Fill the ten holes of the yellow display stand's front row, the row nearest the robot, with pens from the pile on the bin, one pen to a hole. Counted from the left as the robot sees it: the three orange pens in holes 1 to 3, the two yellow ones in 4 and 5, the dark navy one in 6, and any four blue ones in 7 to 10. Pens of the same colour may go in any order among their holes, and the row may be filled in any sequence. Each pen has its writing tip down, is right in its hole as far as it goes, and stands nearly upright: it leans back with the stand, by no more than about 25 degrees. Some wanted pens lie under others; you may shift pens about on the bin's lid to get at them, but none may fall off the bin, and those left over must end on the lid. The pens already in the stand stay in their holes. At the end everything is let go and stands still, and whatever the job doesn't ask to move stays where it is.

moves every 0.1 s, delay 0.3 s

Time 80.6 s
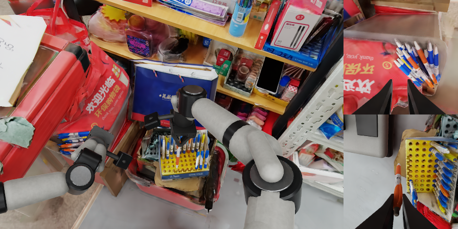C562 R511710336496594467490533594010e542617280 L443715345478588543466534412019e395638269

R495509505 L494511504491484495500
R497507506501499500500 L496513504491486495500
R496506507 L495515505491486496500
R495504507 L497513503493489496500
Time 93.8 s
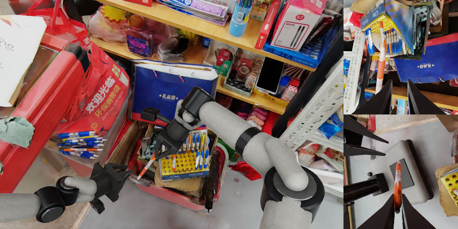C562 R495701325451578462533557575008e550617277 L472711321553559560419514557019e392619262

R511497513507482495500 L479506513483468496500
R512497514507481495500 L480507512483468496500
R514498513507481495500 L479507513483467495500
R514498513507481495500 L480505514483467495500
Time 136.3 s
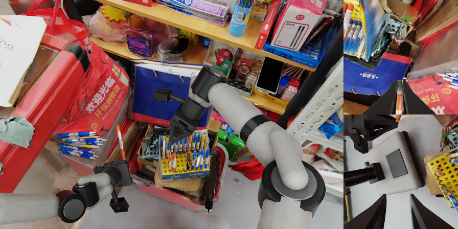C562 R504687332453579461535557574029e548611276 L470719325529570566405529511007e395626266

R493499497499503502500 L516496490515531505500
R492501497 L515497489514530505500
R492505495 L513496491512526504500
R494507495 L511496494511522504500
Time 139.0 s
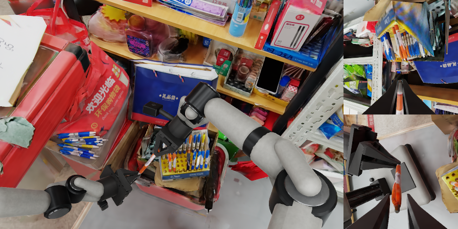C562 R494695325446578467541558571021e553615275 L481717316569555548443500582007e399622269

R499502499
R499501499
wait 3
R503501499500500500495
R505501499500501500495
R504501499500501500491
R502500500500500500492
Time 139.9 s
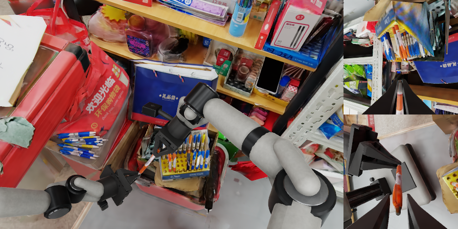C562 R494695324447578467541558571019e553616275 L481717316569555548443500582007e399622269

R501500500500500500494
R502500500500500500495
R502500500500500500495
R501500500500500500495
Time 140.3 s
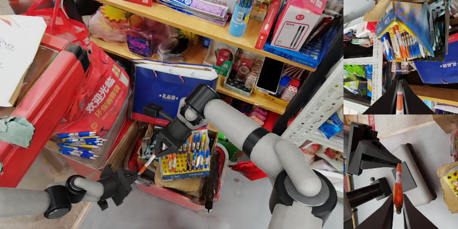C562 R494696324447578467541558570011e553616275 L481717316568555548443499582007e399622269

R501500501501500500505
hold
R500500500 L500500501500500500514
R499500500 L500500501500500500514
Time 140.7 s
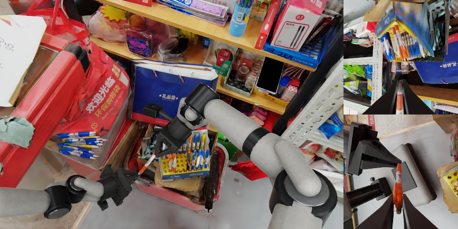C562 R494696324446578467541558570011e553616275 L481717316568555548443500582007e399622269

L493495496500500500511
R498499500 L486491492
R500499502501498500500 L482490496497492497500
R502499504502496499500 L484491504494484493500
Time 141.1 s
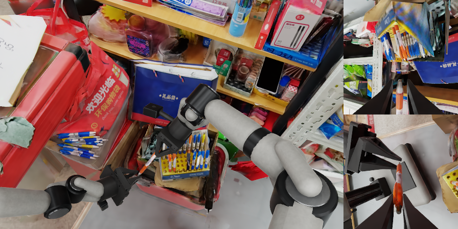C562 R495696324447578467541558571011e554616274 L479717315568555549442499582019e397621267

R504500505502492497500 L484494513490475490500
R504500506502491497500 L481500517488470489500
R501498508504489497500 L482500519488468488500e486514489
R502499509504487496500 L481501517487468488500e487514490
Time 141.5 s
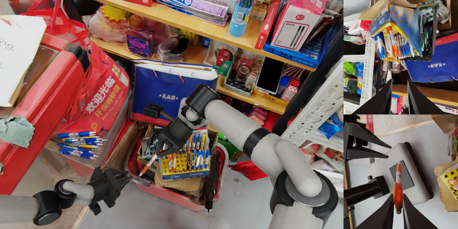C562 R497697325450580466539556573011e553615275 L472715316561556556429509569019e394620264

R505500510505485495500 L479503516487468488500
R505500511505483494500 L479503517487468488500
R505500511505482494500 L480502518487468488500
R505501512506482494500 L481502517487468489500
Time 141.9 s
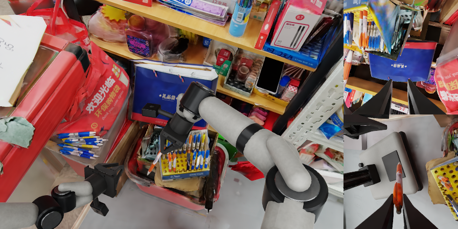C562 R500698328463585462527548583011e548614277 L463716325540558571409533524019e389625260

R505501511506482494500 L480503516487468489500
R506502511506482493500 L482503515487468488500
R503507510505484494500 L481503514487468488500
R500513508504486495500 L482504514487469488500
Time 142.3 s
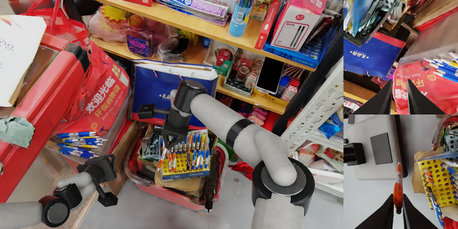C562 R504699333481591463509539592011e544613279 L455716333517566573415547477019e388630260

R496519504503489496500 L484504513486469488500
R493524500502491497500 L486504513486469488500
R492524500502493498500 L488504511488472489500
R492521501502494499500 L489506510489475490500
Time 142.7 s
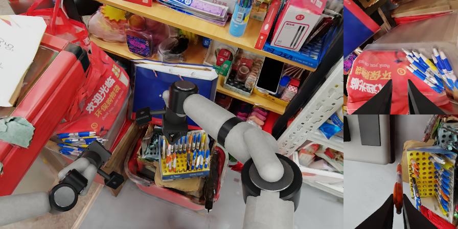C562 R505703336493594466496534594011e541614280 L447716340498575566438551440019e388634261

R494516502501496499500 L489510508490479492500
R495513502501497499500 L491510508491483494500
R495510504 L493513507492485494500
R494508506 L493513508493485494500
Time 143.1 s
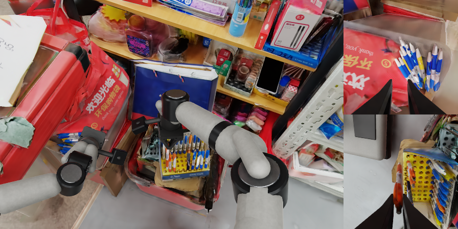C562 R503711336498594467489533594011e538618282 L441717345488584553471548417019e391640264

R495506506 L494513506494487495500
R494504505 L498511503494490496500
R495501504 L501507500496495497500
R495499503 L502503499498498498500
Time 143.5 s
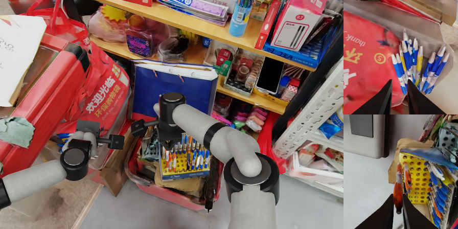C562 R503715337500594467488533594011e536621283 L438721349485589543490542410019e393644267

R496499502 L501502498
R496499502 L501502498
R496499502 L501501498
R496498502 L502501498
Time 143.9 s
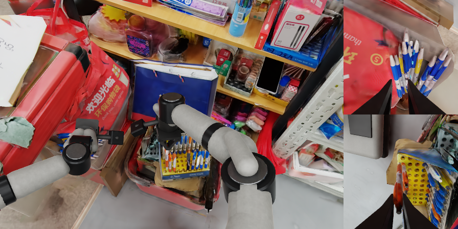C562 R502716338500595467488532594011e535622283 L437722350485590541494540409019e395646268

R497499501
hold
hold
hold
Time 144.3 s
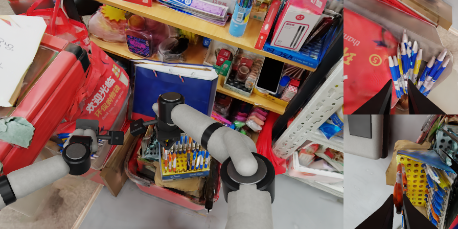C562 R502716338500595468488532594011e535622283 L438722350485591540495540408019e394647267

R499502501 L504509494501502498495
R499505502 L508517487502504495495
R500507501500499501500 L510526485503505494492
R500507499 L509530487502505494495
R501507499 L505522497502503497500
R502506499 L501515503
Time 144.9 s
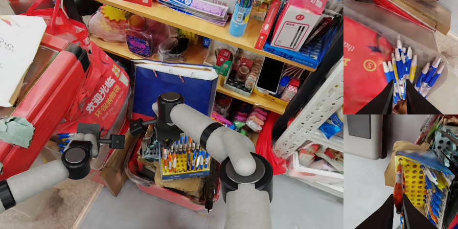C562 R501717338499595468487532594011e534623284 L440728346491590542495542409013e393650266

R502504499 L499507506
R502502500 L503500506
R501502500 L503499503
R501502500 L501499503
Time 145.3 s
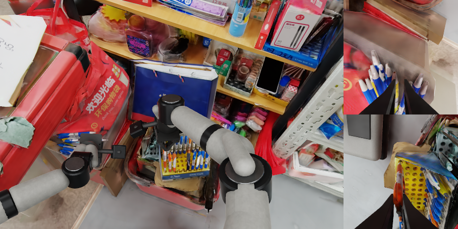C562 R501719338499595468487532594011e535624284 L441735345494591542495542409011e393654263

R501501499 L501499503
R501501500 L501499503
L501499502
hold
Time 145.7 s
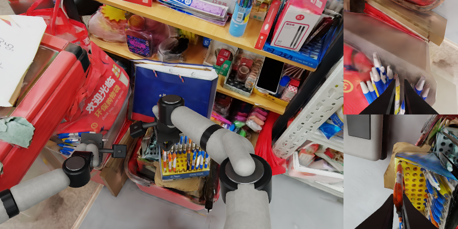C562 R501719338499595468487532594011e535624284 L441735345495590542494542410011e393655264

hold
hold
hold
hold
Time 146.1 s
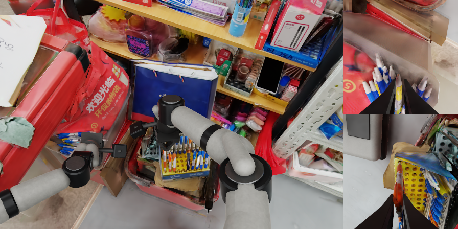C562 R501719338499595468487532594011e535625284 L441735346495590544493543410011e394655264

R501503499 L500501501
R500506498 L499502503
R501509496 L499504502
R502511495499500499500 L499504502
R502513495 L500503502
R500514495 L500503503
R500512496 L500502503
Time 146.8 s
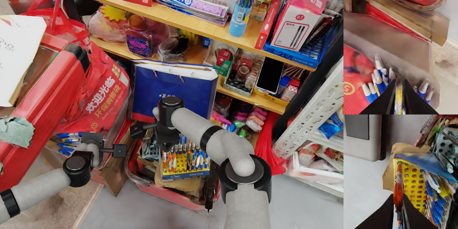C562 R501722337499595468487532594011e535626284 L441736346495590543493543410011e394655264

R501509497 L500503502
R500505498 L500501502
R500503499
hold
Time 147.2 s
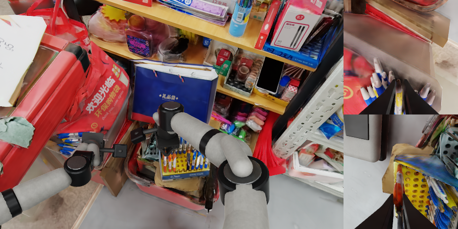C562 R501726336499595468486532594011e535628284 L441737347495590543493543410011e395656264

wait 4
R501505498 L499500500499500500495
R501508497 L499501499499500500495
R500511496 L499500500500500500495
R500510496 L500500499500500500495
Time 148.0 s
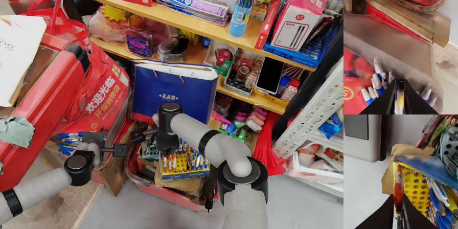C562 R501727335499595468487532594011e534629284 L441737347495590544493543410006e395656264

R500506498 L500500499500500500495
R500502499 L500500499500500500495
L500500500500500500505
hold
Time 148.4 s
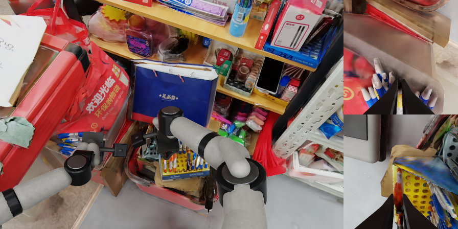C562 R501730334499595467487532594011e534630284 L441737347495590544493543410006e395656264

L500496500
L499492500
L498487500
L498484500
L497481501
L497481500
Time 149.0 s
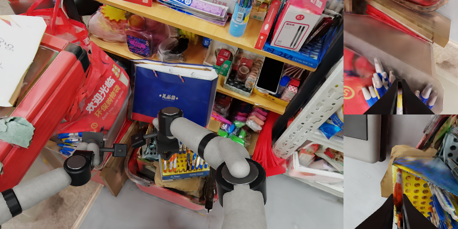C562 R501730334499595467487532594011e534631284 L441736347496590544493543410006e394655264

L497488499
L498495499
L498500498
L499500498
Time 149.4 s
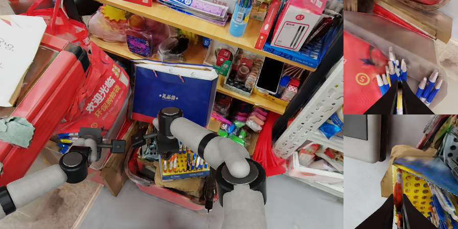C562 R501730334499595467487532594011e534631284 L441729348495589545492545411006e393652264

L499500498
hold
hold
hold
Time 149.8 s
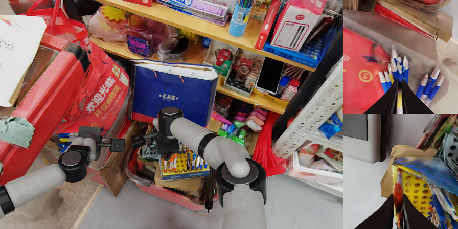C562 R501730334499595467487532594011e534631284 L440729348495590544493544410006e392651264

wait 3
R500500500500500500520
R500500500501500500520
R500493502500500500513
R499487503
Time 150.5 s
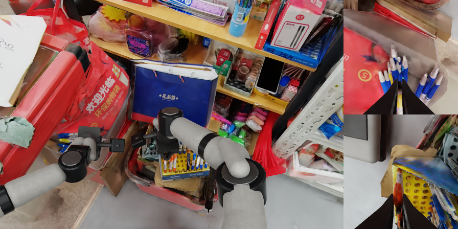C562 R501731334499595468487532594022e534630284 L440729348495590544493544410006e392651264

R499478506 L506494498502505502500
R499474506 L513487495505509504500
R500469506499503502500 L521479494510517507500
R500466506498506503500 L524475495514522509500
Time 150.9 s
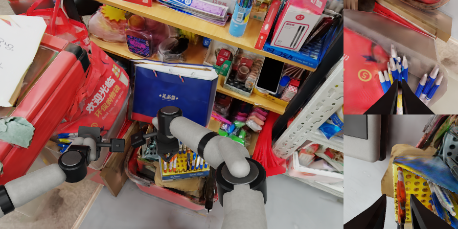C562 R501727335500595468486532594029e534628284 L441729347495590544492543410006e392650264

R502463503496513505500 L523481492516527511500
R502461498494518507500 L521488490518530511500
R503461496492520507500 L519493488518531512500
R504461496492521507500 L518493488518531512500
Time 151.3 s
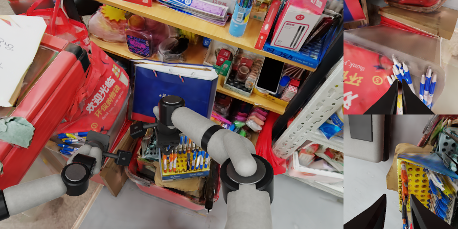C562 R501716337494594465493535594029e536622283 L450722342499582557462552424006e390645263

R502461496493521508500 L520492489518532512500
R501460495493521509500 L520493489518532512500
R502461496493520508500 L517495488518531513500
R503463496493519507500 L519495487518531513500
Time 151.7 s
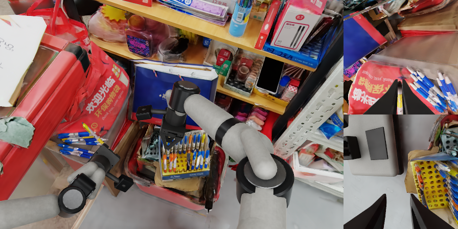C562 R502701334474588460516545588029e542616280 L459720335516568572427557462006e389639261

R501468497494516507500 L520496486517531513500
R501472498495514506500 L522496486517532512500
R500481498497510504500 L524496485517533512500
R498487498498507503500 L523497484517532513500
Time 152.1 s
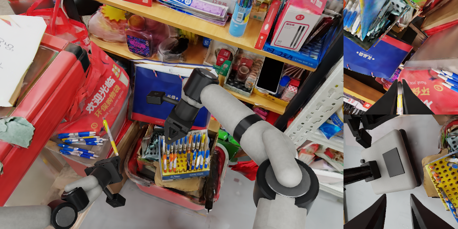C562 R503688333455581461534555576029e547611277 L465719329535556575411545508006e390635261

R495496498499504502500 L523497483517532513500
R495501497500503502500 L522497483516532513500
R493506496 L519498486514528511500
R494509495 L516499488512524509500
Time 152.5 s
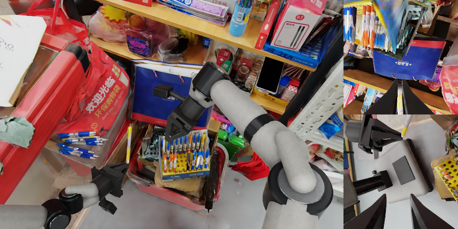C562 R502684331448577463540560570029e549610275 L475717321560546565421520558006e393631264

R495509496 L512501490508517507500
R495506496 L508502492505512506500
R497503498 L504502496503507504500
L501503498501504502500e506497504
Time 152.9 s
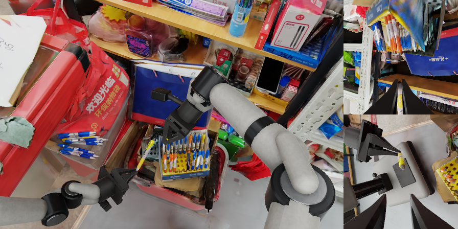C562 R500687330447577464540560570029e550611275 L480716318571544555437504578006e395628266

L500504498e505498504
L501502500
L502499501
hold
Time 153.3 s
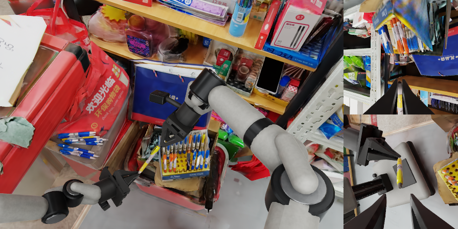C562 R499687329447577464540560570029e550611275 L480718316572546552441500581006e397627268

hold
hold
hold
hold
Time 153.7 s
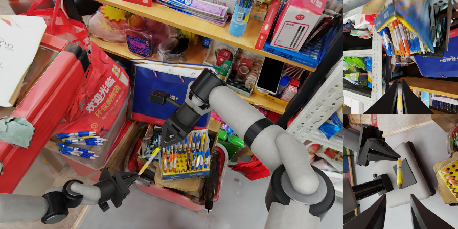C562 R499687329447577464540560570029e551612275 L480718316572546551442500582006e397627268

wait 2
R497507497499499500495
R495514494498498501495
R491519491498498501493
R489520491
R488516491
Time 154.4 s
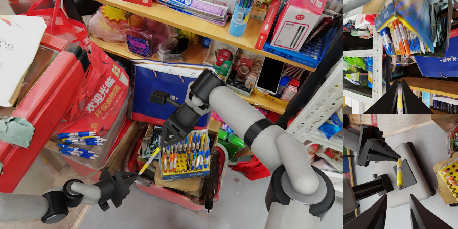C562 R499689328447576463540561569024e551613275 L480718316573546551443500582006e397627268

R490513492
R494508495
R497504497
R498502499
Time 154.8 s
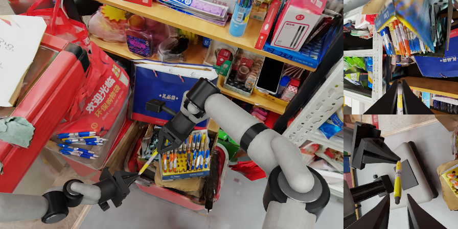C562 R496695326446576463539561569021e551616276 L480718316573546551443500582006e397627268

R499502499
R499502499
R499502499
hold
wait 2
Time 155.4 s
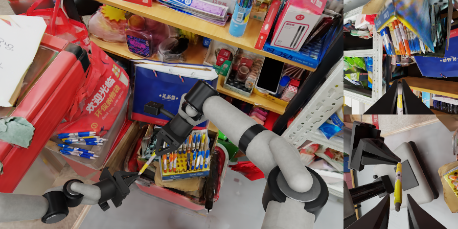C562 R495696325447576462538562569021e551617276 L480718316573546551443500582006e397627268

hold
R500500500500500500495
R500500500500500500495
R500500500500500500491
R500500500500500500492
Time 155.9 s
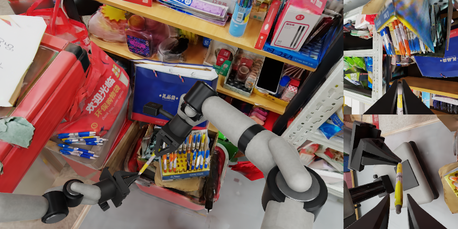C562 R495696325447576462538562569019e551617276 L480718316573546551443500582006e397627268

R500500500500500500494
R500500500500500500495
R500500500500500500495
R500500500500500500495
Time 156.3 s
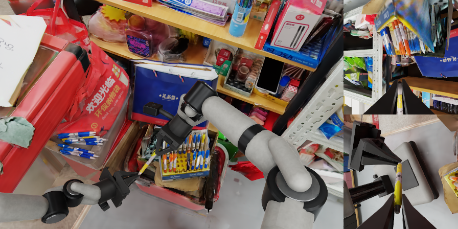C562 R495696325447576462538562569009e551617276 L480718316573546551443500582006e397627268

R500500500500500500505
hold
hold
hold
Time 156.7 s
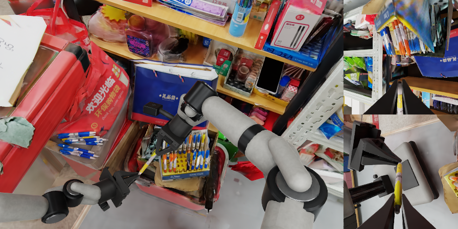C562 R495696325447576462538562569008e551617276 L480718316573546551443500582006e397627268

L500500500500500500515
R501500500 L500501500500500500515
R501499500 L493496495500500500512
R502499500 L485491490
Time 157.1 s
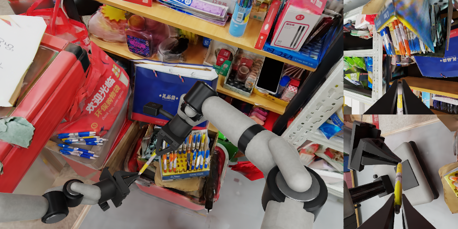C562 R495696325447576462538562569008e551617276 L480718316573546551443500582013e397626267

R504499503501499499500 L481490497496490498500
R507500504502496498500 L481495505491481496500
R511501506503493497500 L481499514486473494500
R511500507503491497500 L479501518484469493500
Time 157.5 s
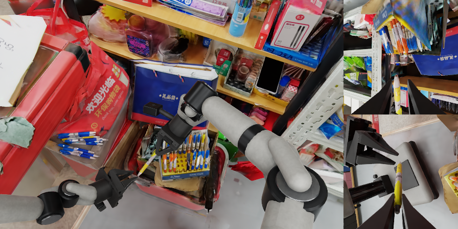C562 R495696325447576462538561569008e550616277 L476715315571547553439502579019e395624266

R514500508504490497500 L480503519483467493500
R517501509505488496500 L480505516482467493500
R521502510505486495500 L480505516482467494500
R522502511506484494500 L480504516483468494500
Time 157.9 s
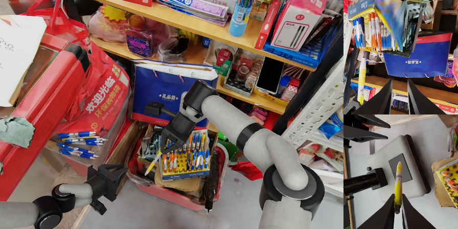C562 R500698327455580460532557576008e549616277 L468714323550553568414522546019e392624262

R523502511506483494500 L481505515483468493500
R524501512506483493500 L480505515482468493500
R525502513506483493500 L480504516483467493500
R524502512506483494500 L481503516483467493500
